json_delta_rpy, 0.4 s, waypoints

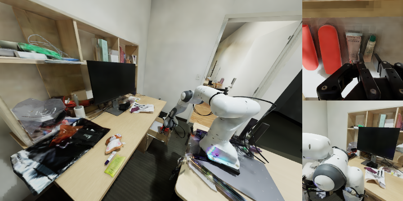R 456 -306 -326, 18 2 -98, -13 99 0, 25. Camera 180 600 554, 46 -79 -42, -83 -54 12

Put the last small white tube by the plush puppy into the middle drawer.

{"arm": {"position": {"x": -6.0, "y": 0.1, "z": 91.9}, "rotation": {"roll": -1.8, "pitch": 0.1, "yaw": -0.4}}}
